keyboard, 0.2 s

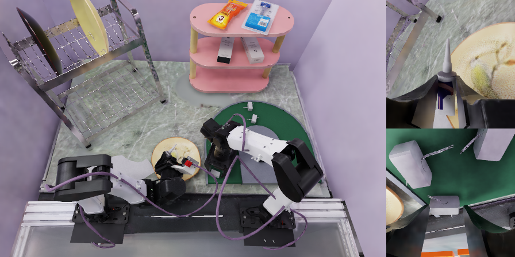R 114 915 334, 1 100 -1, 92 -2 -39, 49. L -73 876 383, 13 16 98, 73 65 -20, 26. Camera 962, 2 87 50, 100 -3 0

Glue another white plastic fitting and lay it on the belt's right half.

R> e1 x1 L> x26
